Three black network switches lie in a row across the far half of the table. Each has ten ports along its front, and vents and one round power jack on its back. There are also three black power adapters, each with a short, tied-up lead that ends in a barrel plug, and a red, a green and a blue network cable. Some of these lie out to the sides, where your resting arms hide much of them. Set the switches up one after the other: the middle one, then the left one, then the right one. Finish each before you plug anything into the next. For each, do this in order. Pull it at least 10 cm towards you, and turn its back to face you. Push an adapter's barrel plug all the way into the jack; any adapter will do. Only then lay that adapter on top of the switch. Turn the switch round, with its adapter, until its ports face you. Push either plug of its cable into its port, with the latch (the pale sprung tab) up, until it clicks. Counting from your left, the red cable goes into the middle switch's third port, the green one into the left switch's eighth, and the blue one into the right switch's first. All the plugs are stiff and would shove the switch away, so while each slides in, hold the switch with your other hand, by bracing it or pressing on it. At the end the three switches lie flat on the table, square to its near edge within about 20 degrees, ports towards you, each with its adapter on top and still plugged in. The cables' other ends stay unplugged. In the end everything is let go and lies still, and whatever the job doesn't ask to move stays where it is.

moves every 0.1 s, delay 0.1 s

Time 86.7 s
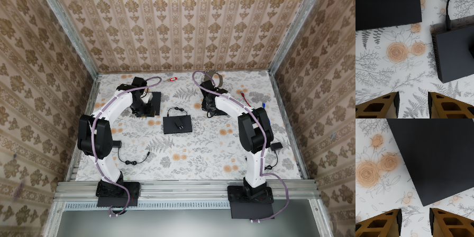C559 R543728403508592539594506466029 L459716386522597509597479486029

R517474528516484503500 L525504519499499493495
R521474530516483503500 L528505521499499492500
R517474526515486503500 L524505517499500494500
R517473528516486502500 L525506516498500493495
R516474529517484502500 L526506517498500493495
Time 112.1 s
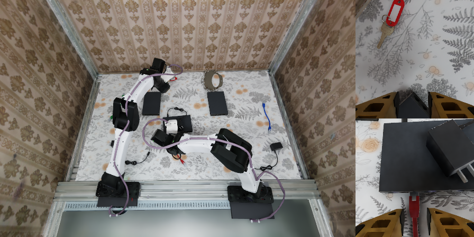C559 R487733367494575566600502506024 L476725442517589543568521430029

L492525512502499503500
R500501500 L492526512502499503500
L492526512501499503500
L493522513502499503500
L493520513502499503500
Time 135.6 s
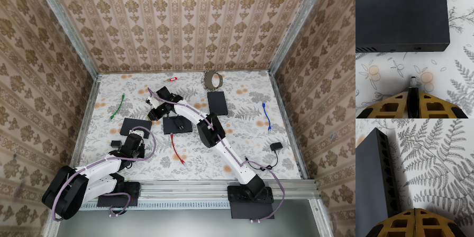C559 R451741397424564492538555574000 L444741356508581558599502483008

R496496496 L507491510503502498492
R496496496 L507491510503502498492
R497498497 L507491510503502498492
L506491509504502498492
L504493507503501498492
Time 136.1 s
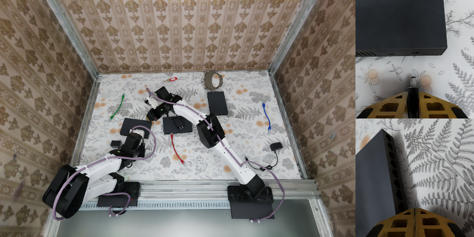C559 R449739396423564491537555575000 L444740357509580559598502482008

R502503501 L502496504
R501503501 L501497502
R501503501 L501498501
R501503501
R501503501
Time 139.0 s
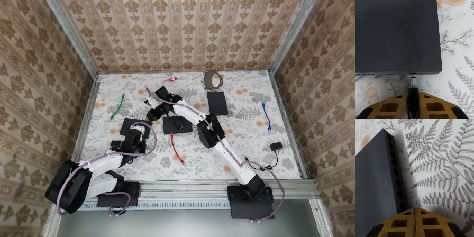C559 R449739396424564491537555575000 L446738361511579561598500482008

hold
hold
hold
hold
hold
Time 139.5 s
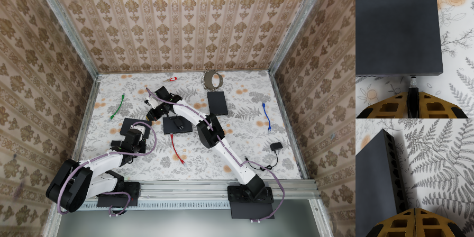C559 R449739396424564491537555575000 L446738362511579561598501482008

L500501500
L500502501
L500501502
L500500503
L501499504
L501499505
L502498504
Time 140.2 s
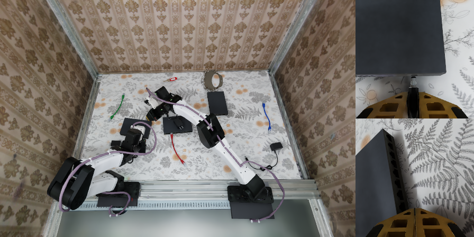C559 R449739396424564491537555575000 L445739362510579560598501482008

L502497503
L502497503
L502497503
L502497503
L501497502
L502497503
L502497502
L501497502
L501497502
L501497502
L501498502
L501498501
hold
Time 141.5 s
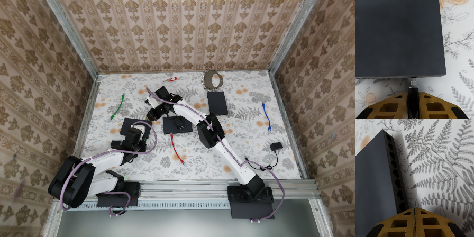C559 R449739396423564491537555575000 L446739363510579560598501482008

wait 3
L501498501
L501497501501499500492
L501497501
L500497501
L500497501
L500498501
hold
hold
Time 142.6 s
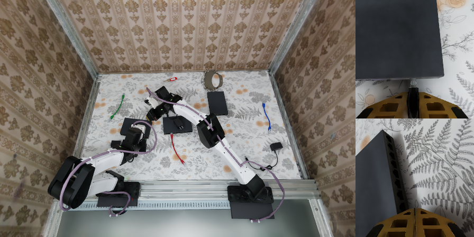C559 R449739396423564491537555575000 L446738363511579560598501481008

hold
L498500500
L498500500
R500503497 L498500500
R500505495498499499500 L498500500
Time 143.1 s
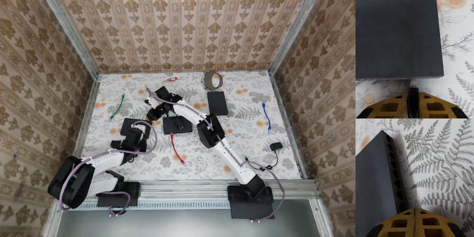C559 R449739396423564491537555575000 L446738363511579560598500482008

R500506493497499498500 L499500503
R500507490496499498500 L501501505
R500509487495498497500 L502497509503499500492
R500511484494497497500 L503494513504498499492
R500514480493497496500 L505490516506498498492
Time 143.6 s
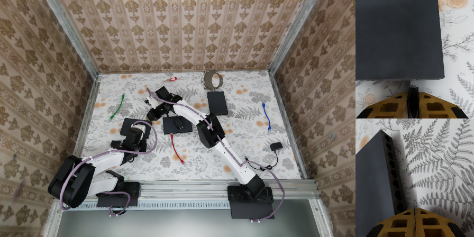C559 R450740396423564491537555575000 L446739363510579560599501483008

R499515477492496496500 L506487520508499497492
R499517475491496496500 L507484522509499497492
R499519473490496495500 L507482524510499496492
R499520471490495495500 L508480526511499496492
R499522468489495494500 L509479528512499495492
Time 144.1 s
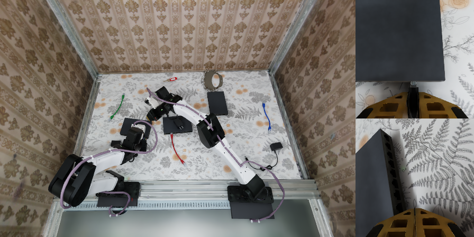C559 R450740396423564491537555575000 L446739363509579560599501483008

R499523466488494494500 L511477530513499495492
R499525464487494494500 L511475532514499495492
R499525463487494494500 L511475530514499495492
R499525464487494494500 L510475528513499494492
R499525464487494494500 L510475528513499494492
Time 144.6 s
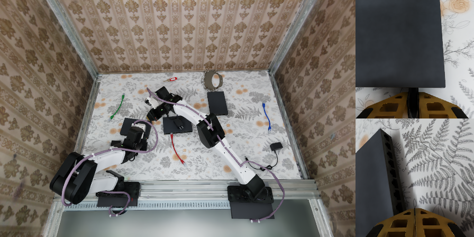C559 R450740396424564491538555574000 L446739365509579561599502484008

R499525464487494494500 L510475528513499494492
R499525464487494494500 L510475528513499494492
R499525464487494494500 L510475528513499494492
R499525464487494494500 L510475528513499494492
R499525464487494494500 L510475528513500494492
R499525464487494494500 L510475528513499494492
R499520471490495495500 L506484516509500496492
R499516478492496496500 L502494505504500499492
R499513483494497497500 L499501496500500500492
R500507493497498498500 L499500497
R500500502500500500500 L498500498
L498501498500499500517
L498501499500500500517
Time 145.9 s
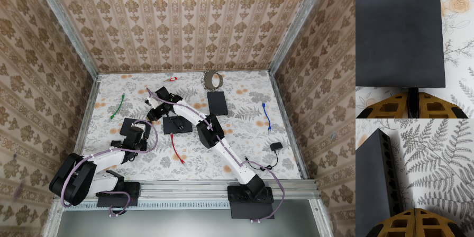C559 R450740397424564491538555574000 L446738364508579561599502484010

L498502498500500500514
L499505497
L499505496
L499505496
R502481502502499501500 L499490494501500499500
R504463505504499503500 L499474492503500498500
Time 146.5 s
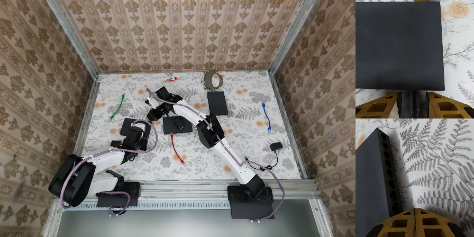C559 R450741396424564491538556574000 L446737365508578563599501485024

R507460507504499504500 L494473490500494496500
R508458509505499504500 L488486487493489497500
R509454509506499505500 L481505485484484498505
R510449510506499506500 L476516482479480498505
R510446512507499506500 L474517483479477497505
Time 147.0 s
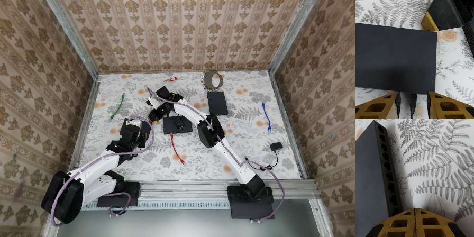C559 R453741395426567488540556572000 L445727365509574567600493494028

R511443512507499507500 L474517484479476496500
R513443511507500507500 L475513484481475495500
R513441509508500507500 L475509485482475495500
R514442505508501506500 L477507485482475494505
R514445504509502506500 L477506485482476494505
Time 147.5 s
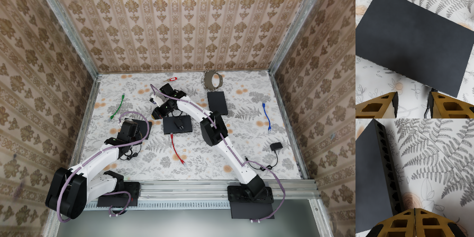C559 R458737396428568488542557571000 L437729364498583556596486524032

R514449504509502505500 L478507483482476493505
R513450508511503505500 L480507481482476492500
R514451512512505505500 L482508480482477491500
R516453512512505505500 L483507480481477490500
R516453513512506504500 L484507480481477490506
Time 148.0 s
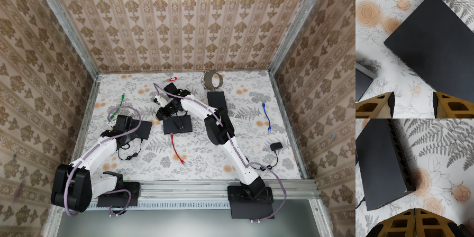C559 R465733391431571487546558568000 L428728364490589545582482554038

R516453514513506504500 L485506480481477490506
R516454513513507504500 L487506479481478489505
R516455512512507503500 L487506478481477489500
R516456512512507503500 L487506477481477488500
R517456513512507503500 L489505476481477488500
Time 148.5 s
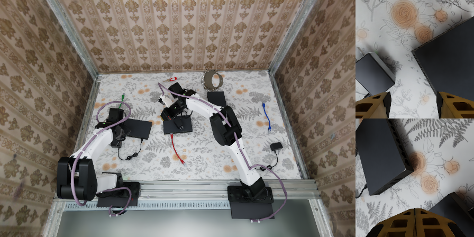C559 R472730389433574490551555567000 L421727364488594532560482578045

R518458511511508503500 L489505476481477488506
R518458512511508502500 L491504476480478487506
R518459511511508502500 L491504476480477487505
R518460511510507502500 L492503475480478487500
R514463511510506503500 L498504475483484489500
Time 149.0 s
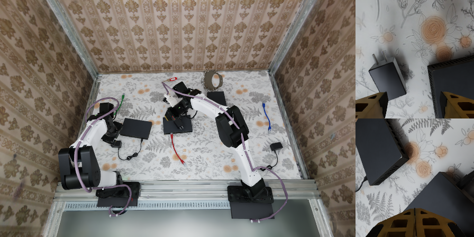C559 R479726388436577495556552565000 L413727364491598519533485593052

R511470511509506503500 L502504475484488490500
R510476509507505502500 L505504475485491491500
R508478509507505502500 L504503477486491491500
R507477511508505502500 L503503478486492491500
R509478510507505502500 L504503478486492491500
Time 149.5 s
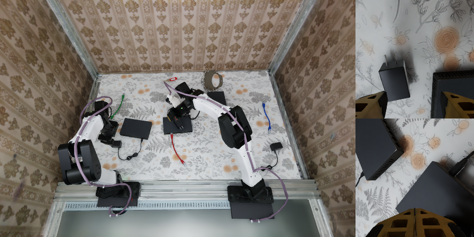C559 R483727387438578496559550563000 L410727363494599513518489598052

R509478511507505502500 L504503478486493492500
R508477511507504503500 L505503478487493492500
R506475511508504503500 L506502478487495492500
R505474511508504503500 L507503479488496493500
R504473511508503504500 L508503479488498493500
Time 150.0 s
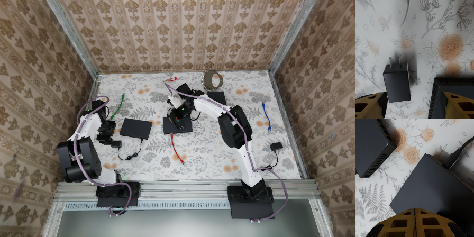C559 R485729386440580495562550561000 L408726362496599510511491599052

R503471511508503504500 L509503479488498493500
R503471511508503504500 L509503479488499493500
R503471511508503504500 L508503480489499494500
R502473510508503504500 L506502482491499496500
R500477509507502504500 L505501485493499497500
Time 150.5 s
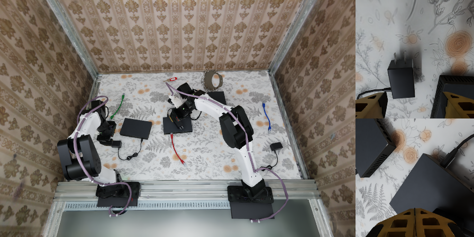C559 R486727387440580497562549561000 L410727360500600505509495599052

R498486507505501503500 L503500489495500499500
R498496504 L501500493497500499500
R499502501 L500500497
R500503500
R500504500
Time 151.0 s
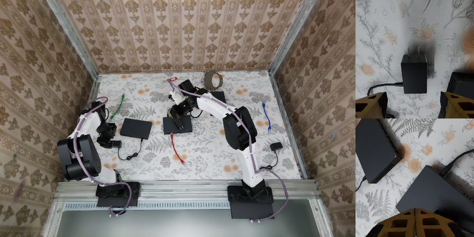C559 R485721389437577503561548563000 L411727357502600500508500600052

R500503499
R500503499
R500503499
R500503500
R500503500
R500503500
R500502500
R500502500
R500502500
R500502500
R500502500
R500502500
R500502500 L500510501
R500502499 L500517501500499500500
L500521501500498500500
L500523498
R500502500 L500520499
L500518499
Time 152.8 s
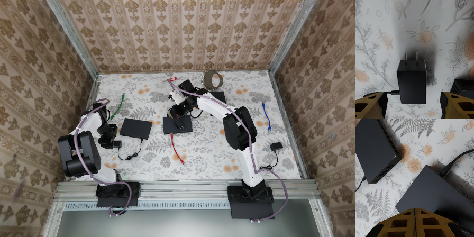C559 R485721389437577503561548563000 L410732358502600499508501600052

L500515499
L501514497
L501514497
L501515496
L501515496
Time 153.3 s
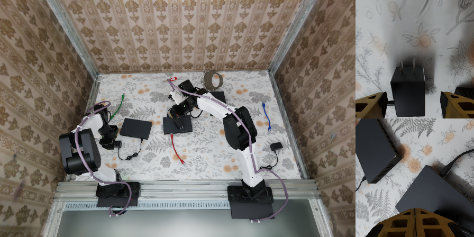C559 R485721389437577503561548563000 L410736358502600500508500600052

L501513496
L501509496
L501507496
L501506495
L501506495
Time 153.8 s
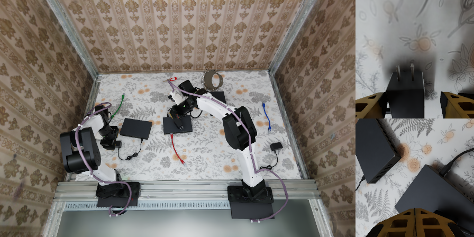C559 R485722389437578503562548563000 L410738359502600500508499600052

L501506494
L501505495
L501503497
hold
hold
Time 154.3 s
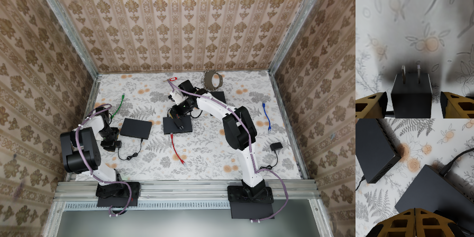C559 R485722389437578503562548563000 L410739357502600500507500600052

hold
hold
L500500499500500500467
L500500499500500500467
L500500500500500500483
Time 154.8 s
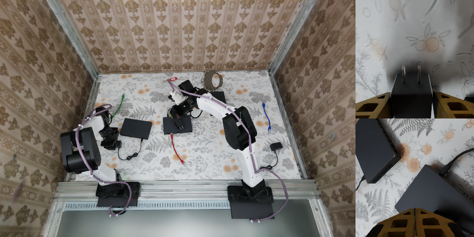C559 R485722389437578503562548563000 L410739357502600500507500600034

L500500500500500500489
L500500500500500500489
L500500500500500500489
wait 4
L498478507504500501490
L497456514508500502490
L499447516509503502490
L503444517509505502490
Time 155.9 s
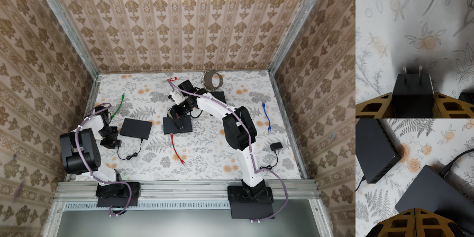C559 R485722389437578503562548563000 L410735359501600503507497600032

L511463510502511501490
L518480505496516500490
L524490508495521500490
L525496511495524501490
L525497515496525501490
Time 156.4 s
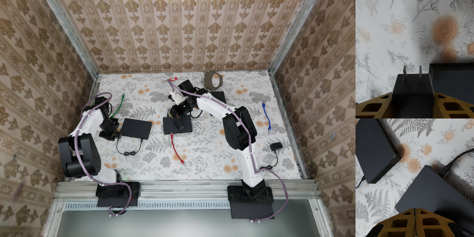C559 R485722389437578503562548563000 L414725365501600506519494598032

L525495517498526501490
L524492519499527501490
L524491520500527501490
L524492520500527501490
L524492519500527501490
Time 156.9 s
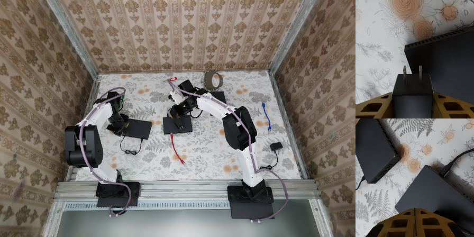C559 R485722389437578503562548563000 L424726371502600503547497588032

L525493518500527501490
L525492518500528501490
L525493518500528501490
L524493518500527501490
L522496516500525501490
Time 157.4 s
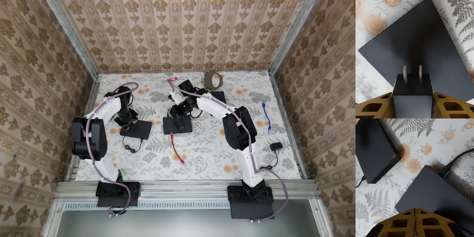C559 R485722389437578503562548563000 L433726379502600503571497570032

L521498513499524501490
L515504507498518501490
L509506502498513501490
L505507500499509501490
L504506500500507501490
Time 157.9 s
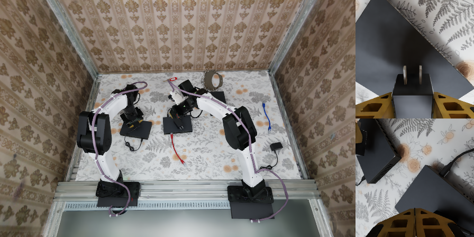C559 R485722389437578503562548563000 L438729382501600500584499555032

L504507500500506501490
L504509499499505501490
L504510499499504501490
L504510499499504501490
L504508499500504501490
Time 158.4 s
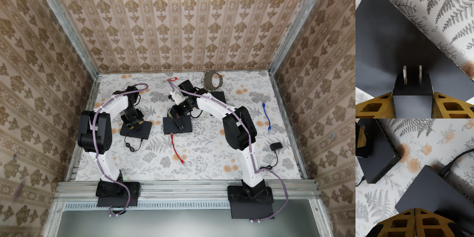C559 R485722389437578503562548563000 L438731381501600498585500553032

L504505500500504500490
L504502501501504500490
L504501502501504500490
L503501502501504500490
L503500502501504500490
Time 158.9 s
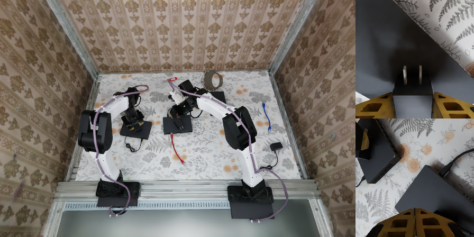C559 R485722389437578503562548563000 L438733380501600498585500553032

L503500501500503500490
L503500501
hold
hold
hold
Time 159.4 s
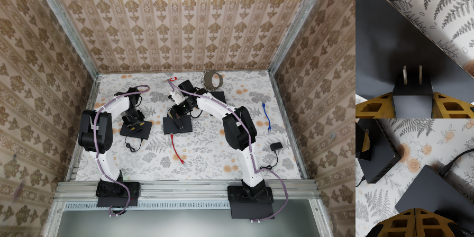C559 R485722389437578503562548563000 L439733380501600498586500550032

hold
L500499501500500500525
L500499501500500500525
L500499501500500500517
L500498501
L500498501
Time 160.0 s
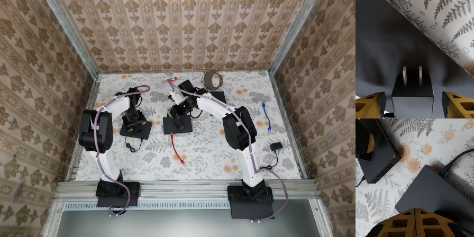C559 R485722389437578503562548563000 L439734380501600498587500550055

hold
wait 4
R501500499 L500484504503500500500
R502500499 L501469507505500499500
R503500498500501499500 L502456510508500499500
R503500498 L501462505507500499500
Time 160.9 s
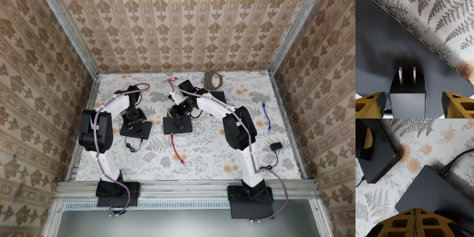C559 R485722389437578503562548563000 L439730383501600500587499550055

R505500498 L502469501503505500500
R507499497500502498500 L503478497499509501500
R509499496 L506488497497515502500
R510499495500502498500 L508498497495520503500
R512499494500503497500 L509506497494523504494
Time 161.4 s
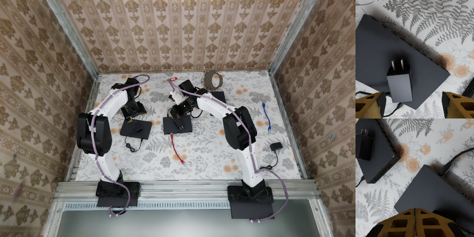C559 R486722389437578503562548562000 L442719386502600506591495542055

R512495495501503497500 L509510498494525504494
R512492495502503498500 L508508499495526504495
R511488496502503498500 L508505501497527504500
R512486496502503499500 L508503502498527504500
R511484497503503499500 L507504502498527504500
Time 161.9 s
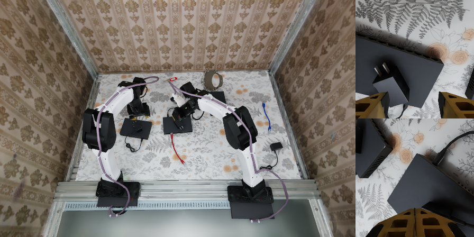C559 R489725388440580501564548560000 L447721387501600501599499512049

R512484496503503499500 L506504503497527505495
R512485495503503498500 L506505503497527505495
R512485495503503498500 L506505503497527506495
R512486495503504498500 L506505502498527506500
R512486495502504498500 L505504502498527506500
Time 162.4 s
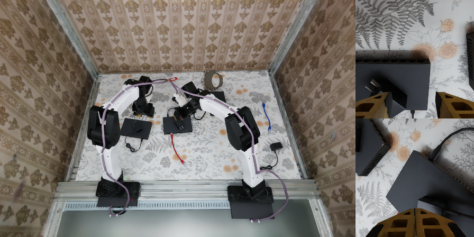C559 R491724387441581503566546559000 L453722389499600500598501479042

R512487495502504498500 L505504502498527505500
R512486496502503498500 L505505503497527505495
R513487495502503498500 L505505503497527506495
R513487495502503498500 L505506503497527506495
R513487494503503498500 L505505502497527506500
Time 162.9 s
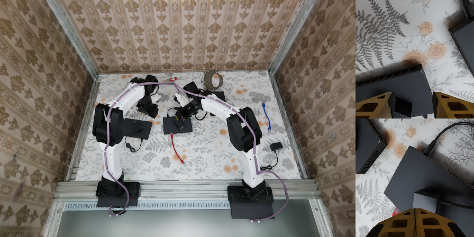C559 R494724387442582504568545558000 L458723392496600500585503448037

R512487494503503498500 L505505502497527506500
R512487494503503498500 L505506502497527506500
R512487495503504498500 L503509500497526506495
R513487495502504498500 L501512498496524506495
R511487496502503499500 L497516496495517505500
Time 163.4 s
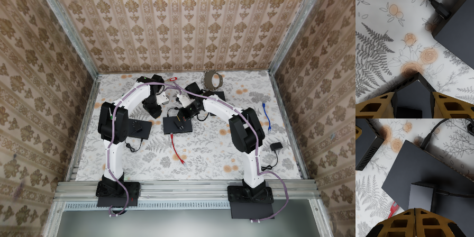C559 R496724386444583505570544557000 L462724393493600500564505424032

R510488497502503499500 L495517496495510505500
R509489496502503499500 L493517496496505504500
R508489495502502499500 L493516495496503504500
R507488495502502499500 L493516495497502504500
R507488495503502499500 L492518494496501504500
